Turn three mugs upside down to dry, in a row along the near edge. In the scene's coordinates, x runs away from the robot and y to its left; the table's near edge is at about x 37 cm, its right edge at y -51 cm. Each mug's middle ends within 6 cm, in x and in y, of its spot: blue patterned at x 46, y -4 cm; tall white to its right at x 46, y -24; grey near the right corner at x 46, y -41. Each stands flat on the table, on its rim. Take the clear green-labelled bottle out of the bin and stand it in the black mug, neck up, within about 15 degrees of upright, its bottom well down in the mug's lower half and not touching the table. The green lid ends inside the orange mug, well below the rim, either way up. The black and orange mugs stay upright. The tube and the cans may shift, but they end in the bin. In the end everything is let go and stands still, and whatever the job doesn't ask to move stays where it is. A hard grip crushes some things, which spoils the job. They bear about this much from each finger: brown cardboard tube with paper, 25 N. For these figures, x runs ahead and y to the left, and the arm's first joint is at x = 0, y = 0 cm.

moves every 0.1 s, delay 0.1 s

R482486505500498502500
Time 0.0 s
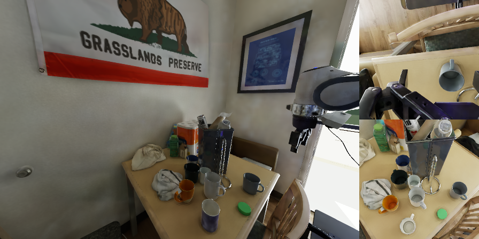C512 R640559373516598510413518454088e670474254

R464472510500496505500
R448458514499494507500
R440450516498493507500
R439448517497493507500
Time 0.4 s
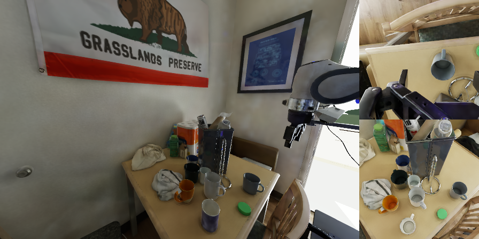C512 R631553375510599512414515451088e671473257

R439449518497493507500
R440450518496493507500
R440450518495492507500
R439450518495492506500
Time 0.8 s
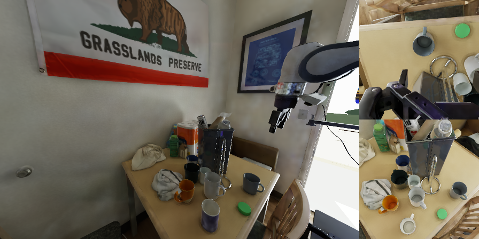C512 R611536380500599513417507445088e668470266

R439449519495491506500
R456464514496493504500
R474478510496496502500
R489490505497498500500
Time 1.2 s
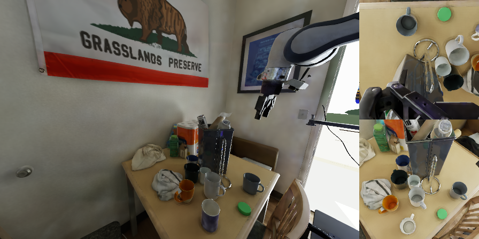C512 R596525384494599511420501440088e664467274

R496495501497498500500
R498495499
R499495498
R500496499
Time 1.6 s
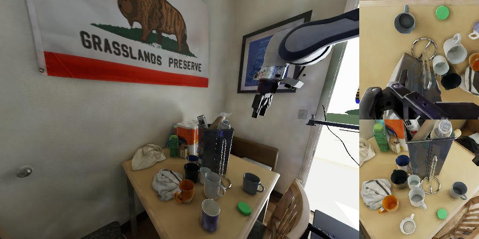C512 R596524385494599509421500439088e662466276

R500498500
hold
hold
hold
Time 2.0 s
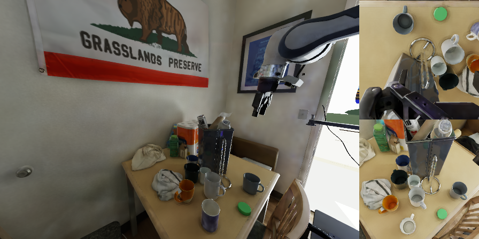C512 R595524384493599508421500438088e662466276

hold
hold
hold
hold
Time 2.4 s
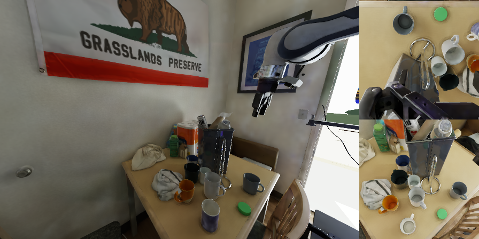C512 R595524385494599508421500439088e662466277

hold
hold
R495503511506505504480
R490508522511511508480
R485510532517516511483
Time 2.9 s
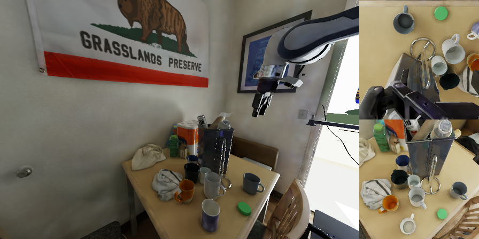C512 R595524386492599510420500440079e662466277

R482513534519519512494
R481512533521519511500
R481509532522520511500
R482506531524520509500
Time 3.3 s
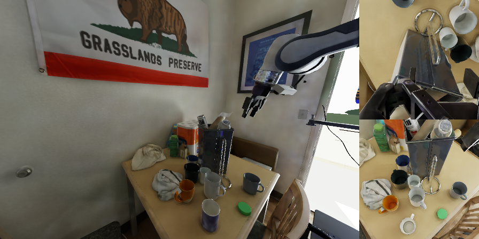C512 R589526399484594530411499455068e660466276

R483504531524520508500
R484505531524519507500
R483506532524519507500
R484508531523517506500
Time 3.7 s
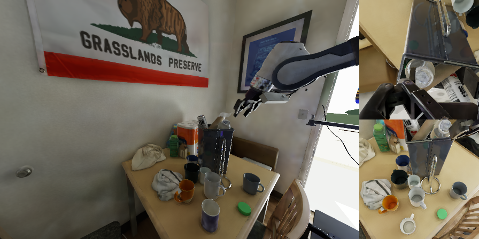C512 R585527409485585551404500471068e657466275

R485509528521515505500
R486508523518512505500
R488508517515510504500
R490508512513507504500
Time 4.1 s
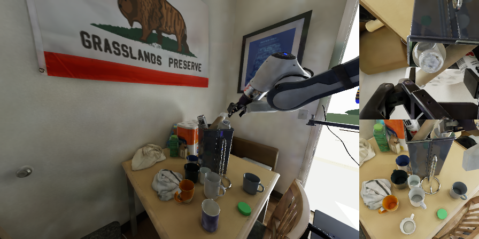C512 R582529419493572569401502488068e649465276

R491507509511505503500
R492507506509504503500
R492507504508503503500
R491506504508503503500
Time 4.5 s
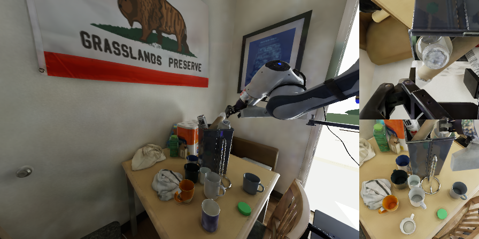C512 R582531422498566575400502496068e644466278

R491506504508502503500
R490505502506501503500
R489503500504499503500
R489501499503498502500
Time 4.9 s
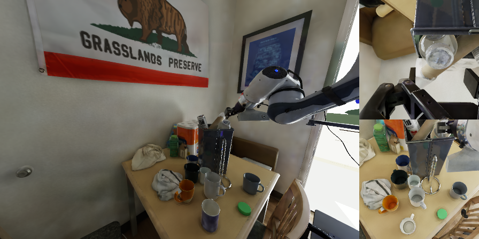C512 R583532424501562578400502500068e642466278

R488500498503498502500
R489500497503497502500
R489501497502497502500
R491501497501498502500
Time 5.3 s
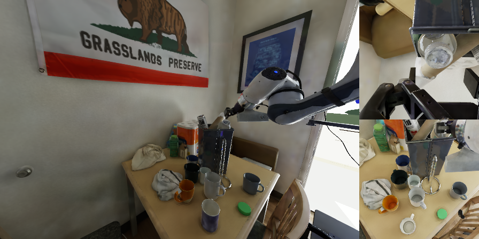C512 R581532424500561579400501499068e641466279

R495502497
R498502498
hold
hold
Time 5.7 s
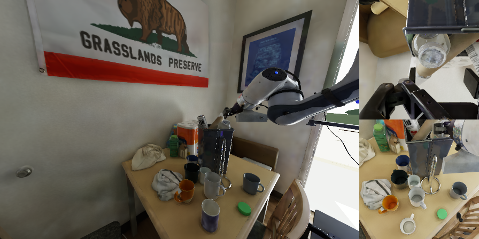C512 R580532424498560580400500498068e641466279

R501501499
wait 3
R501509511503500500500
R501516521505501500500
R501519525505501500500
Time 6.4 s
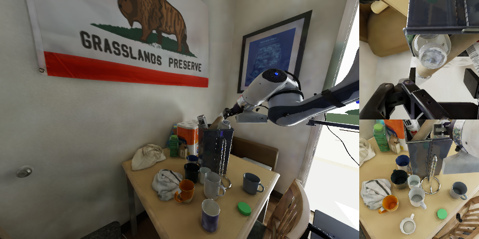C512 R581534425499558581400501498068e640466281

R498519528503501501500
R495513529
R493509527
R494505523502500502500
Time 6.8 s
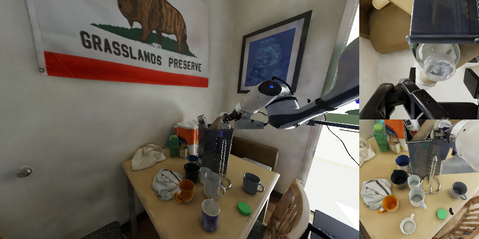C512 R582541431500556583400501499068e638466288

R494504521
R495502518
R496501516
R497500516
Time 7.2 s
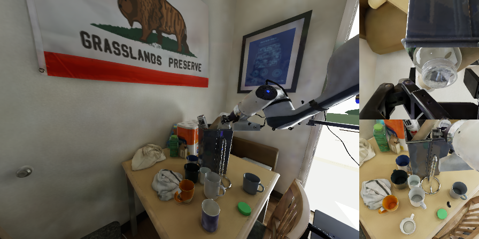C512 R581543434498556583400500498068e639466294

R498500516
R498501516
R499499514
R499498511
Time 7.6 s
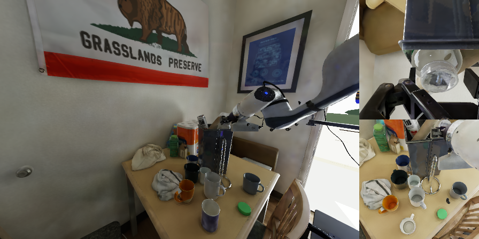C512 R580545436497556583400499497068e640466297

R500496509
R500495508
R501494507501502498500
R501494507501502498500
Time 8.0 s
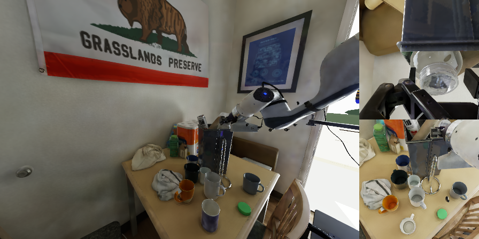C512 R580545437497556583400499498068e641466299

R500496506
R499498504
R499500502
hold
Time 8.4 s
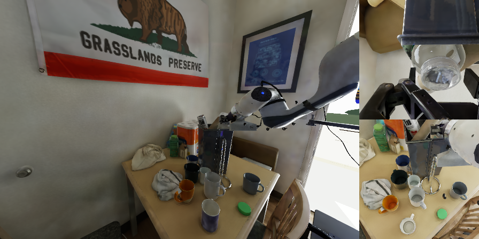C512 R580544439499555584400500499068e641466299

hold
hold
hold
hold
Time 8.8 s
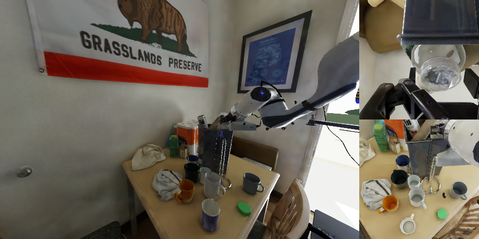C512 R580544439499555583400500499068e641466300

hold
hold
hold
R502500500500501500460
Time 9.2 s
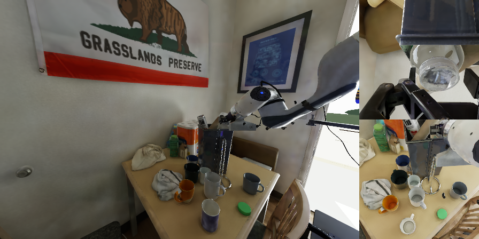C512 R580544439499556583400500499068e641466300

R502500500500501500460
R501500500500500500460
R501500499501500500460
R501500499500500500460
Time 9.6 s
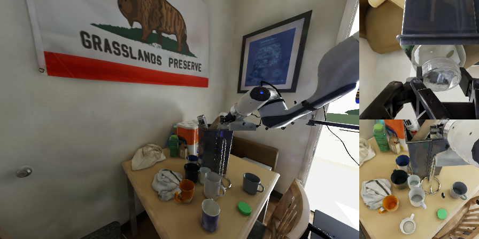C512 R580544439500556583400500499051e641466300

R501500499500500500460
R501500499500500500460
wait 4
R501490494
R501481489
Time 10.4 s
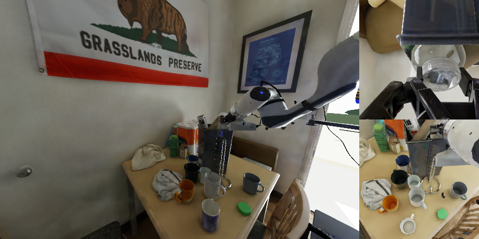C512 R580544439500556583400500499051e641466299

R501465480
R500453473500499500490
R500442465499499500490
R500436460498499500490
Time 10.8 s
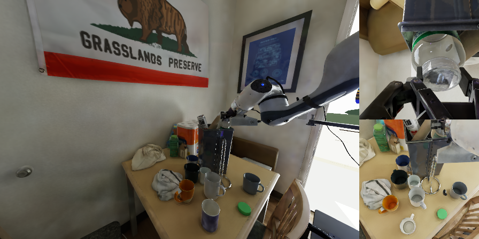C512 R579534435500558581400499500051e640466291

R498438460495501500490
R497444462492504500490
R490458468488507501490
R483467475484508502490
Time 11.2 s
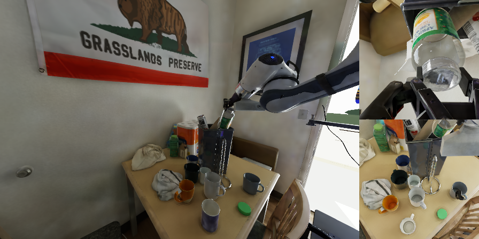C512 R578517424501564577400498504051e642466279

R471479481482509503490
R461485486482510503490
R465492495486507503490
R459496497488507503490
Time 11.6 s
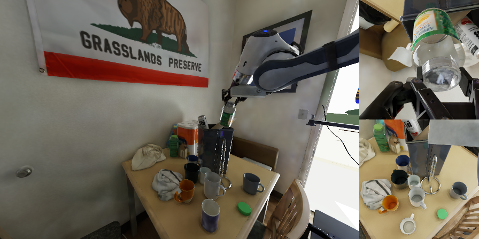C512 R572510416507575566401498513051e642466279

R456499497489508504490
R452499494490509504490
R447497491491509504490
R447496492492509503490
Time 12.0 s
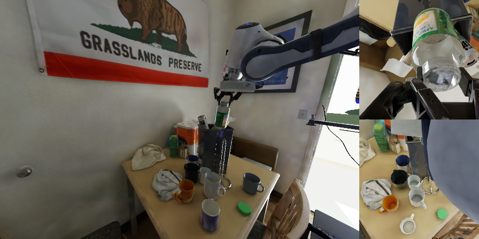C512 R560511411509581558402497520051e639466289

R447495493493509503490
R457496498494508503490
R457496499494508503490
R457496499494509503490
